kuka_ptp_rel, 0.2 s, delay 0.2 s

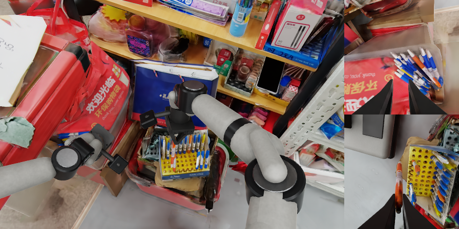R joints -79 25 -84 -67 18 19 -83, 457 -108 171, -36 6 -93, 92 20 -35, 8. L joints -61 48 -82 -111 -37 28 -56, 459 131 124, 38 8 -92, -74 63 -25, 19. Camera 101 -82 970, 49 -1 -87, 1 -100 2

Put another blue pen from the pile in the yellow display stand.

R: PTP_REL {A1 1.34, A2 -1.65, A3 -0.54, A4 1.13, A5 -1.99, A6 -0.81, A7 0.95}
R: GRIP(2.2)
L: PTP_REL {A1 1.20, A2 -3.45, A3 4.05, A4 5.72, A5 3.75, A6 3.67, A7 -4.75}
L: GRIP(20.6)
